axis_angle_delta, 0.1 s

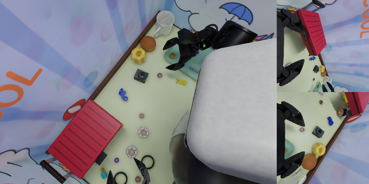R 285 -257 115, 50 41 -76, 66 -75 3, 92. L 173 235 225, 83 -41 -38, -48 -87 -8, 92. Camera 200 85 871, 12 -17 -98, -82 -58 0

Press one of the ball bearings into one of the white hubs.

right position: -3.3 1.9 -0.8; rotation: 0.25 0.43 0.87 2.2
left position: -2.8 -0.1 -2.3; rotation: 0.33 0.83 -0.45 5.3
